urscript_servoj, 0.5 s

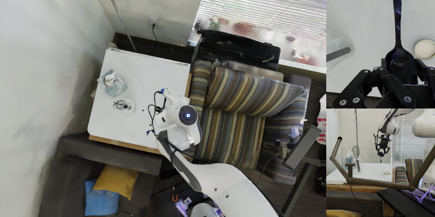R joints -35 33 32 -114 -7 151 -143, 647 -8 181, 17 20 -97, -63 -73 -26, 52. Camera 618 5 1056, 5 -2 -100, -36 -93 0
servoj([-0.6121, 0.5772, 0.5659, -1.9978, -0.1203, 2.6276, -2.4887])
rq_move(103)

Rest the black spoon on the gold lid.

servoj([-0.1566, 0.5636, 0.0359, -2.2042, -0.5688, 3.0884, -2.1940])
rq_move(218)
